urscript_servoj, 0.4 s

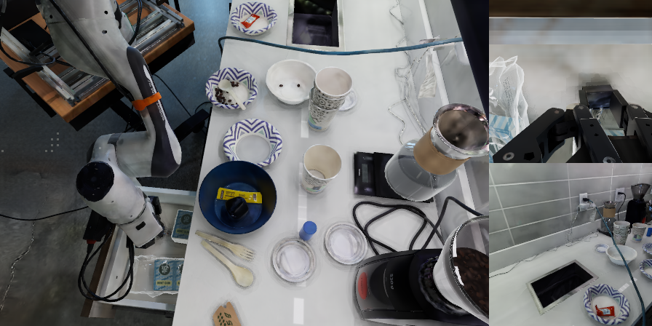R joints -19 51 -14 -92 23 142 -80, 591 -341 -122, 5 5 -100, -59 81 1, 29. Camera 924 -353 723, -31 34 -89, 75 66 0
servoj([-0.3283, 0.8892, -0.2404, -1.6130, 0.4024, 2.4811, -1.4010])
rq_move(171)

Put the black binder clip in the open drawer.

servoj([-0.3222, 0.8599, -0.2474, -1.6331, 0.3968, 2.4691, -1.3978])
rq_move(134)
